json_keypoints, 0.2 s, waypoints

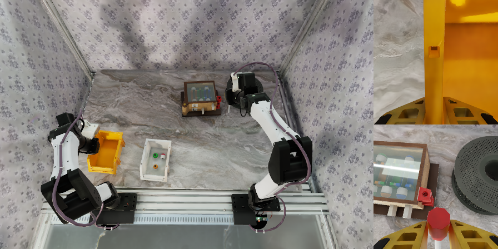R 443 -213 196, 68 16 -72, 18 -98 -4, 17. L 205 402 112, 20 3 -98, -7 -100 -4, 9. Camera -138 -15 952, 49 1 -87, 1 -100 0
{"right": {"points": [361.5, -231.6, 282.3, 439.7, -194.7, 197.1, 446.6, -231.0, 195.6]}, "left": {"points": [180.7, 399.3, 229.8, 204.1, 387.7, 111.8, 206.3, 416.9, 113.0]}}

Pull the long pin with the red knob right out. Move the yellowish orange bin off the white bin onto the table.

{"right": {"points": [344.9, -247.5, 284.0, 398.8, -221.7, 179.3, 402.2, -244.7, 178.0]}, "left": {"points": [178.0, 397.4, 206.1, 201.2, 384.8, 88.7, 203.1, 404.7, 88.6]}}
